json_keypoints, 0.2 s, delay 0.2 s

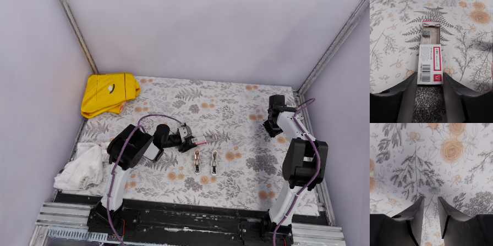R 432 -360 66, 26 -41 -87, -89 -45 -5, 23. L 378 3 18, 33 -92 -22, -94 -34 -1, 37. Camera -106 25 987, 52 3 -86, 8 -100 2
{"right": {"points": [400.6, -310.7, 171.2, 451.1, -350.1, 67.4, 412.5, -369.6, 65.1]}, "left": {"points": [338.7, 113.0, 44.0, 351.4, -6.7, 17.5, 405.0, 12.3, 18.1]}}

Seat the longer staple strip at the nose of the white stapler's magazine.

{"right": {"points": [419.4, -350.0, 184.9, 443.9, -349.2, 65.4, 405.7, -370.5, 65.4]}, "left": {"points": [338.7, 113.1, 44.1, 352.6, -6.3, 17.5, 404.0, 12.0, 18.1]}}
